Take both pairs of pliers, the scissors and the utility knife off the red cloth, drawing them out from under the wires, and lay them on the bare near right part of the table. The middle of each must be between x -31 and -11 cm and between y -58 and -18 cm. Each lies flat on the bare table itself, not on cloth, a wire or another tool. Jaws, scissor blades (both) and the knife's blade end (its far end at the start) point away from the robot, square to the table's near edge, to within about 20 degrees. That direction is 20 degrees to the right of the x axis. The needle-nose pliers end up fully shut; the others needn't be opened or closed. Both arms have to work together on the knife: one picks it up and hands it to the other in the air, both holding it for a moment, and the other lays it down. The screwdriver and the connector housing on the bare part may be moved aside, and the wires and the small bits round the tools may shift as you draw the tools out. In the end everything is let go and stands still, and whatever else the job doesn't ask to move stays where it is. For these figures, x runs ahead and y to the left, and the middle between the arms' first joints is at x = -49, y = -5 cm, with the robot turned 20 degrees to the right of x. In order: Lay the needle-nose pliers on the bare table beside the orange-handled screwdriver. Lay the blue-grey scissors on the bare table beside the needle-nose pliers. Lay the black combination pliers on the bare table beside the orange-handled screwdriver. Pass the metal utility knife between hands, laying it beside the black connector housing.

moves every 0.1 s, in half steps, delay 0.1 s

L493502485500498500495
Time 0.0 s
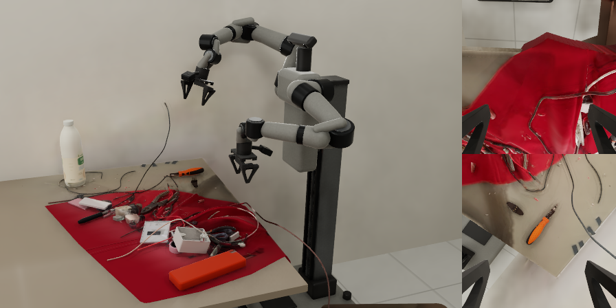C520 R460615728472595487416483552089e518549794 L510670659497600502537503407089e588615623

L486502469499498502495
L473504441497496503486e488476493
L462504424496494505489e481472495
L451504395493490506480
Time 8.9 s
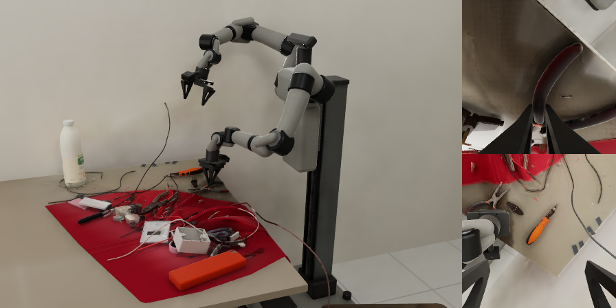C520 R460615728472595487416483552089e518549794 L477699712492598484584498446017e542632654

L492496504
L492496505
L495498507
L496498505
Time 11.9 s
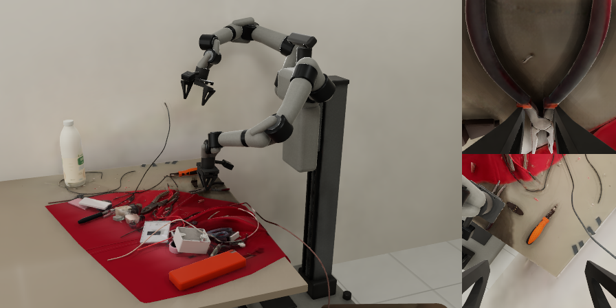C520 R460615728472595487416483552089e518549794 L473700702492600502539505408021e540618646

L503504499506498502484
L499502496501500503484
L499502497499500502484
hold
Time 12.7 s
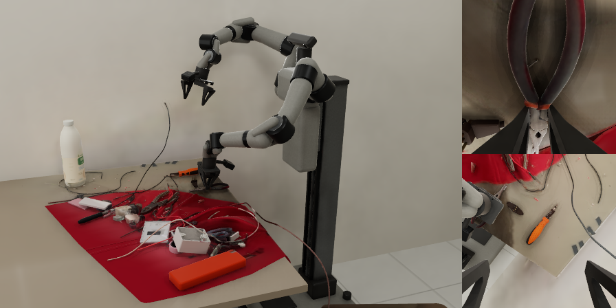C520 R460615728472595487416483552089e518549794 L474699703491599505539508408017e541617645

L485424512
L474442537501500504490
L468466559
L457486599502502505490
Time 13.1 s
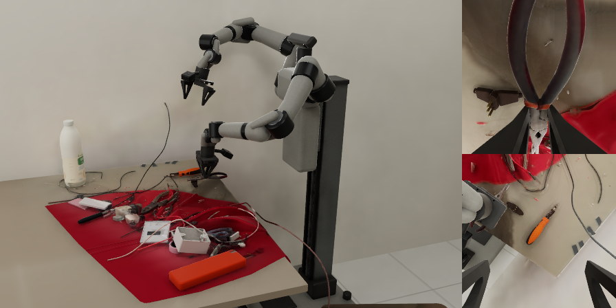C520 R460615728472595487416483552089e518549794 L472689705490599505539509409017e540613644

L447490628504502506490e446542584
L443492645505502508490e443544603
L444492648506502507490
L447494638504504506490
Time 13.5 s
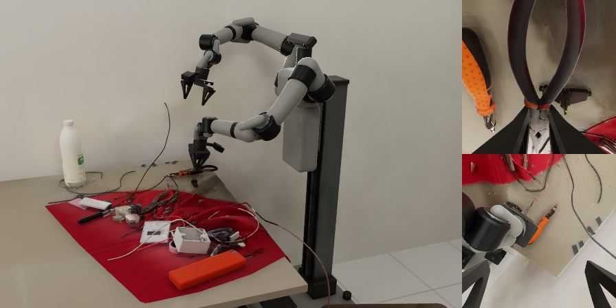C520 R460615728472595487416483552089e518549794 L462688725486599505540511409017e530620659

L447490632504504508490
L465510602502504501490
L480530578501504492490
L492538546500504487490
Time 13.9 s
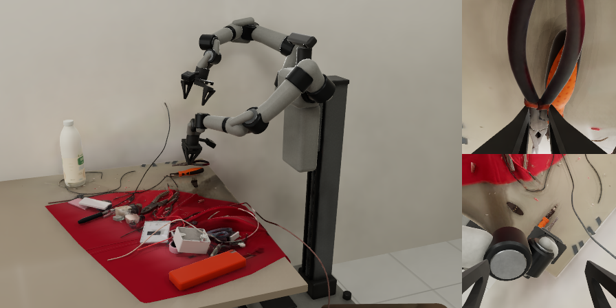C520 R460615728472595487416483552089e518549794 L451692749484599505539511409017e521620683

L498534529500502489490
L500524523
L501516526
L501504520504504501514
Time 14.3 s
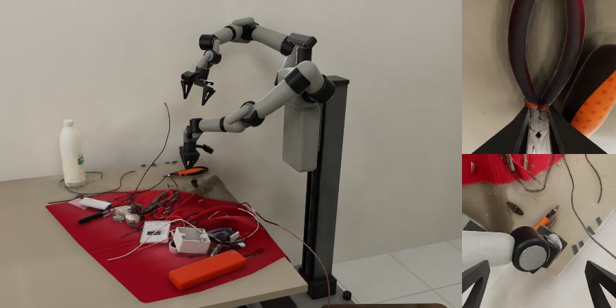C520 R460615728472595487416483552089e518549794 L450700751490599503540507409017e519618695

L502498511502502501508e504512501
L504498508503502499506e503512497
L506502502
L505504498
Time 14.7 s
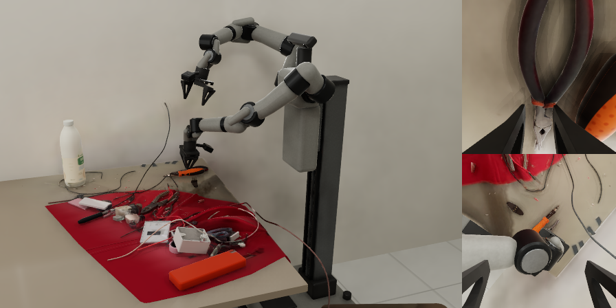C520 R460615728472595487416483552089e518549794 L450699754489599506539510408025e519619697

L503502497
hold
hold
hold
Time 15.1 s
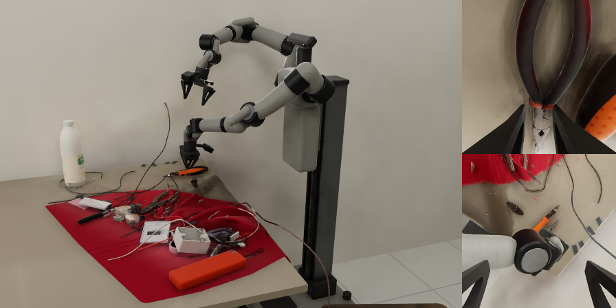C520 R460615728472595487416483552089e518549794 L450700754490599506539510408024e519619696

hold
L500480500
L500460500
L498438495
L498428489
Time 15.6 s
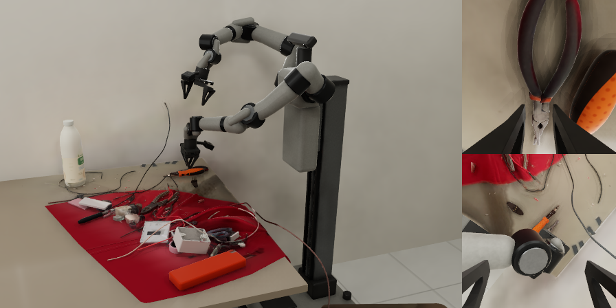C520 R460615728472595487416483552089e518549794 L451695754491599507538509408024e520619693

L505448463497500503500
L512470445495502502500
L524490406493502502500
L531494379491502501500
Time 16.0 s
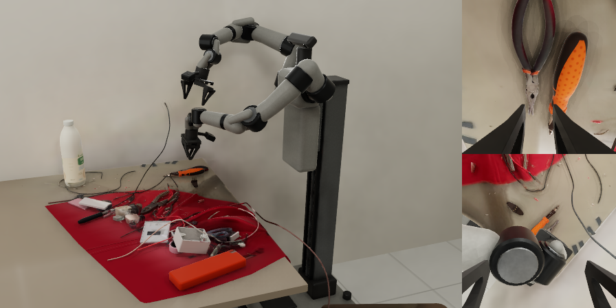C520 R460615728472595487416483552089e518549794 L453684747490599506536509407024e521619681

L536496360491502501500
L538496354491504501500
L543494354491506501500
L544492356491506501500e555452403
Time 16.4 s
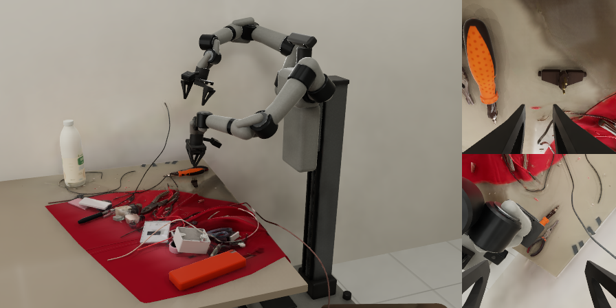C520 R460615728472595487416483552089e518549794 L460683721489599501533504406024e530618659

L545490361491506501500e558446411
L543488360491506501500
L542486362493506502500
L542488362495504502500
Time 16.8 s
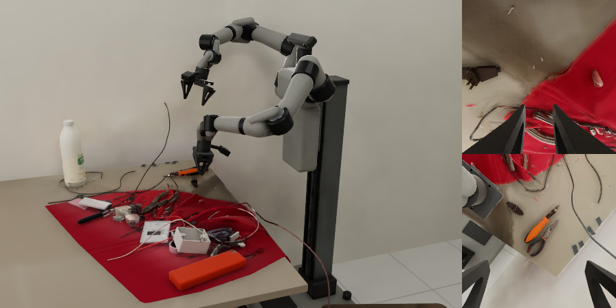C520 R460615728472595487416483552089e518549794 L470681693488599495528498404024e541609642

L540486361493504502500
L537484358492506504500
L536484360492506504500e568472461
L536486360492504504500e563480468
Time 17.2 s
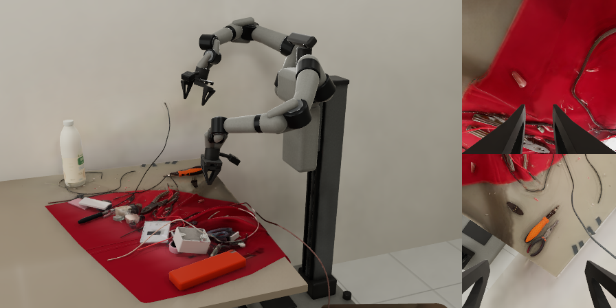C520 R460615728472595487416483552089e518549794 L478679665487599491523494403024e555600631

L539494365493508502500
L545502365494512500500
L539500365495512502500
L536500360492510504500
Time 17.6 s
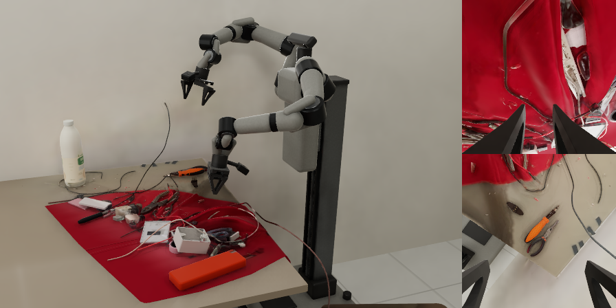C520 R460615728472595487416483552089e518549794 L485677637484598487516490402024e565597626

L537506369493510502505
L537512377494512500505
L525524409496508501505e517530495
L514536439498504499500e504534499
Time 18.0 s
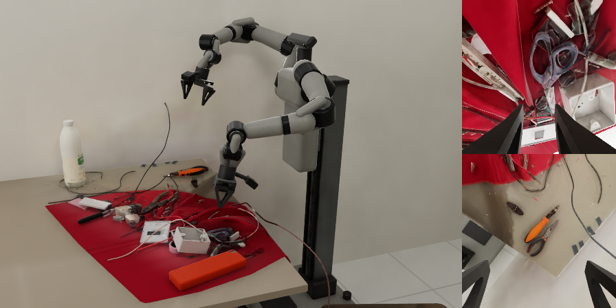C520 R460615728472595487416483552089e518549794 L490676612480596483508484402028e572597624

L505552481
L491552501
L484530513
L489512513
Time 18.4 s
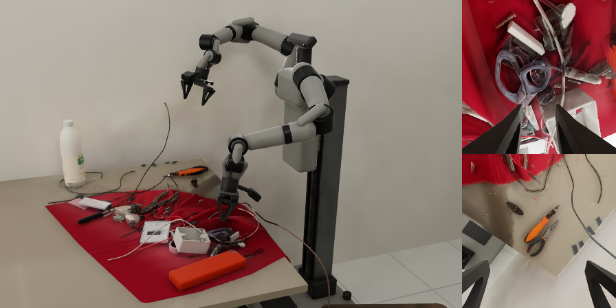C520 R460615728472595487416483552089e518549794 L492684602481596481508482402030e572603624

L495504509
L495502507
L495502507
L495502507
L498502506
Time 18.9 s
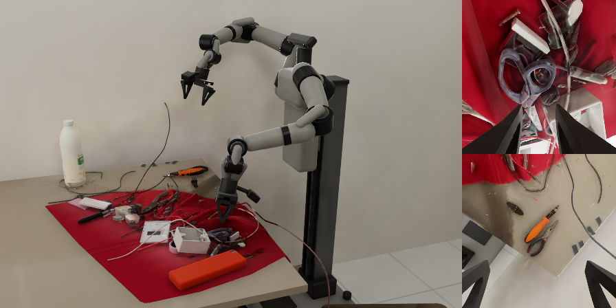C520 R460615728472595487416483552089e518549794 L491685602480596482507483402030e571604624

L499502504
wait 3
L497520509497496501500
L493540514494492500500
L491550518497492501500
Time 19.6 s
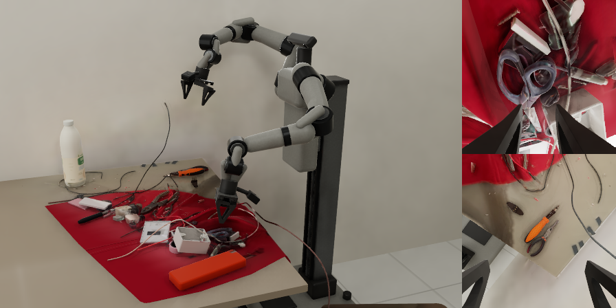C520 R460615728472595487416483552089e518549794 L491687603480596479509481402030e571605624

L488546515499494502500
L492538497
L490532492
L491516495500500500470
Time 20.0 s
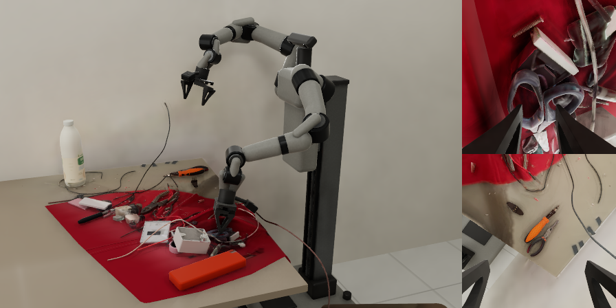C520 R460615728472595487416483552089e518549794 L489697605481596478512479403030e569611626

L496504501502500501470
L496496499500500500484e496486499
L496496501501500503487e496486499
L497496501501500503487
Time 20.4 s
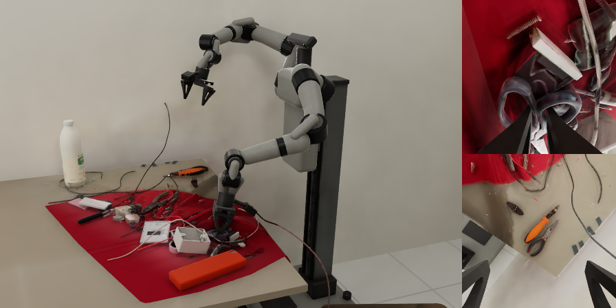C520 R460615728472595487416483552089e518549794 L489698604481595477512479403013e567612627

L497496501502498501487
hold
hold
hold
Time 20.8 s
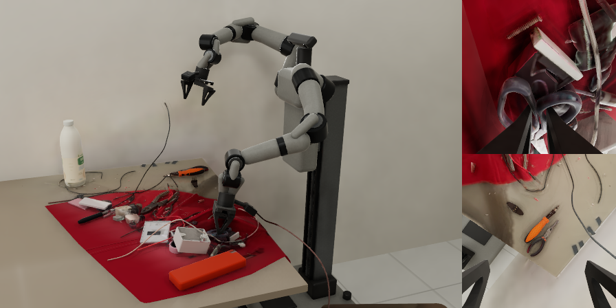C520 R460615728472595487416483552089e518549794 L489698604481596478512480403013e567611627

hold
hold
hold
L504482499499500496490
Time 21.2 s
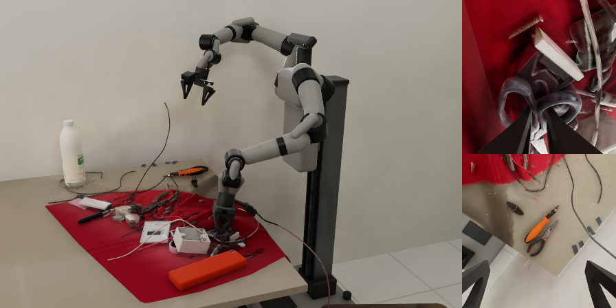C520 R460615728472595487416483552089e518549794 L489698604481596478512480403013e567611626

L509468499500500489490
L530460500500502489490
L550462503498502493490
L566462511505502504490
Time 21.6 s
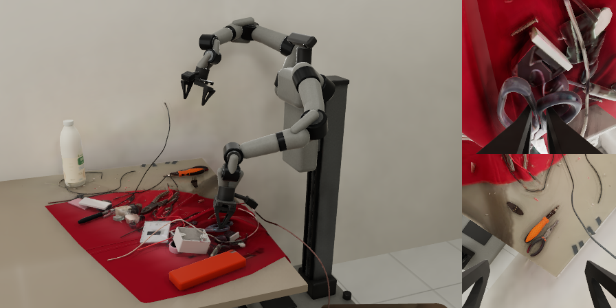C520 R460615728472595487416483552089e518549794 L492692605485597479511480403013e569607626

L566458511512504515490
L552462510515504523490
L543470499513500524490
L527486495506500513490
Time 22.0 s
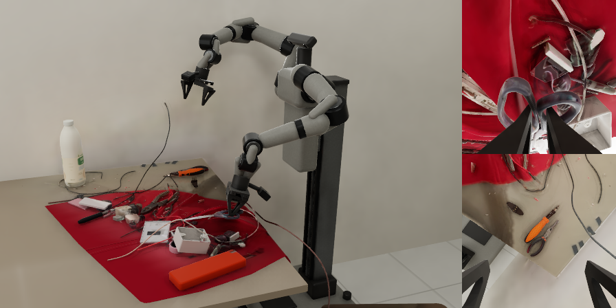C520 R460615728472595487416483552089e518549794 L499683610471595488510491401013e582595623

L520500492
L508504495
L508504495
L508504495
L506504496
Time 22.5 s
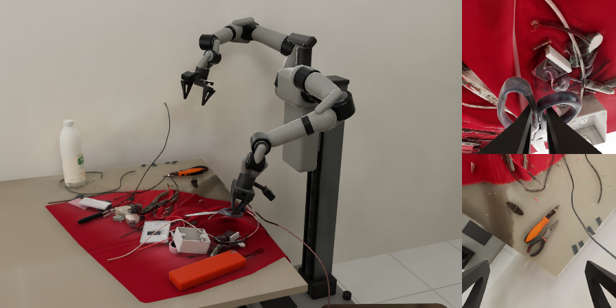C520 R460615728472595487416483552089e518549794 L502682610468594490510493401013e586591623

L504502495
hold
hold
hold
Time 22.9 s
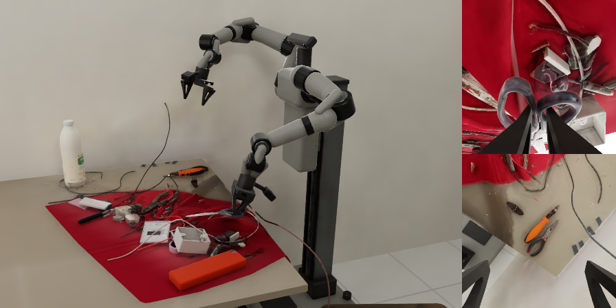C520 R460615728472595487416483552089e518549794 L502682609468594490510493401013e586591623

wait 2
L497500514
L492500527502498501490
L482500561
L473500584501496503490
L460498620503496503490
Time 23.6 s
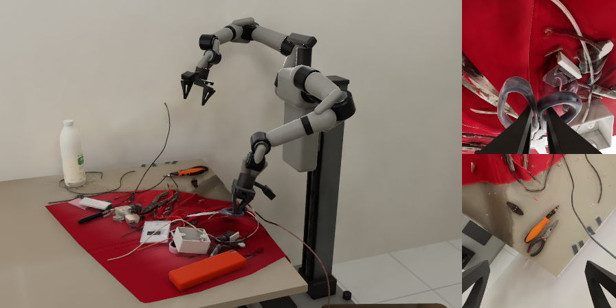C520 R460615728472595487416483552089e518549794 L502683616469594489512492401013e586592623

L456498633
L452496642503498503490
L452496642503496503490
L454496643504496501490
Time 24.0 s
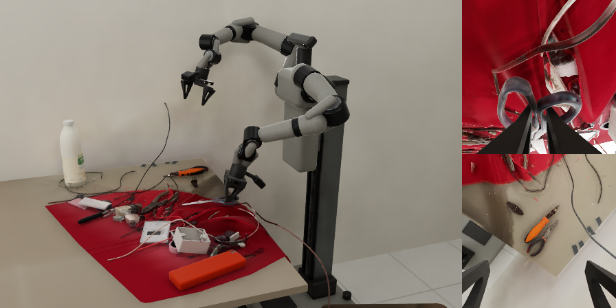C520 R460615728472595487416483552089e518549794 L495684641469594488516493402013e581597623

L453496645504498501490
L453494647503498503490e440580523
L455494647503498503490e437586532
L460500651506496500490
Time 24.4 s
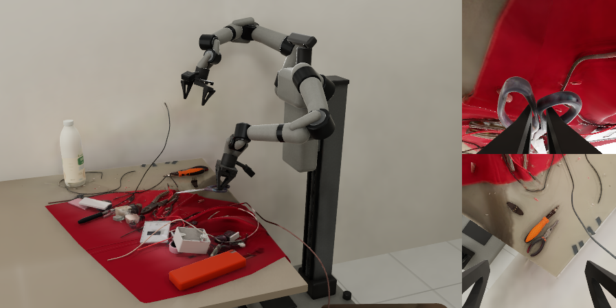C520 R460615728472595487416483552089e518549794 L488684664469594486519492402013e571608626

L462500650506496500490
L461500648506496500490
L463500648
L461498648504498501490
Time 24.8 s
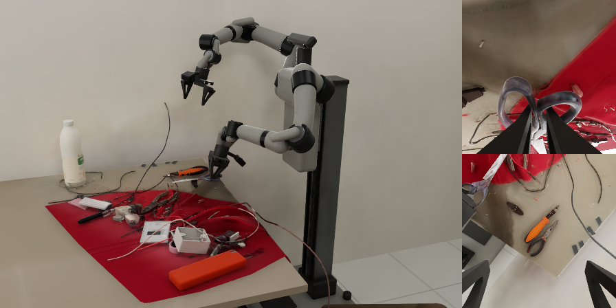C520 R460615728472595487416483552089e518549794 L479685696469594488524495403013e555625638

L460496649504496501490
L460494649e416518597
L460492649504498501490e416500601
L456486644502496505490
